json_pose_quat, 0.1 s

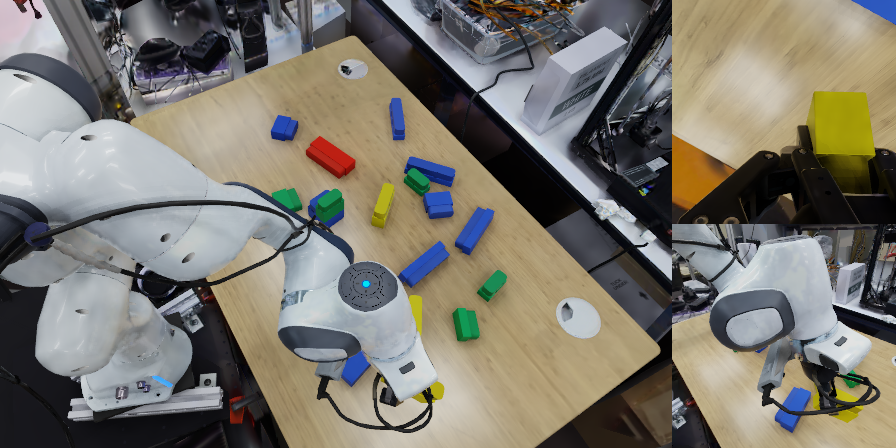R 432 -259 130, 20 -17 -96, 64 77 -1, 32. Camera 244 -407 978, 19 50 -85, 94 -35 0
{"arm": {"position": [0.432, -0.259, 0.130], "rotation": [0.124, 0.338, 0.932, -0.048], "gripper": 0.032}}

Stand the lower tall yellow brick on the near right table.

{"arm": {"position": [0.425, -0.287, 0.109], "rotation": [0.179, 0.413, 0.889, -0.084], "gripper": 0.000}}
